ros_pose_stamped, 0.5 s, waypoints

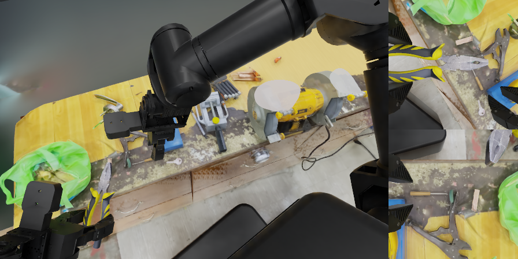R 428 13 85, 9 23 -97, 95 -31 2, 36. L 337 222 124, 24 -24 -94, -71 -71 0, 59. Camera 167 49 701, 36 -25 -90, -57 -82 0
right_pose: {position: {x: 0.4284, y: 0.0126, z: 0.0850}, orientation: {x: -0.801, y: -0.586, z: -0.107, w: 0.066}}
right_gripper: {position: 0.0356}
left_pose: {position: {x: 0.3373, y: 0.2220, z: 0.1244}, orientation: {x: 0.910, y: -0.377, z: 0.161, w: 0.068}}
left_gripper: {position: 0.0588}

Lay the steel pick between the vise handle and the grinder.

right_pose: {position: {x: 0.4338, y: 0.0308, z: 0.0350}, orientation: {x: -0.801, y: -0.590, z: -0.078, w: 0.058}}
right_gripper: {position: 0.0338}
left_pose: {position: {x: 0.3365, y: 0.2348, z: 0.1284}, orientation: {x: 0.910, y: -0.376, z: 0.162, w: 0.068}}
left_gripper: {position: 0.0383}
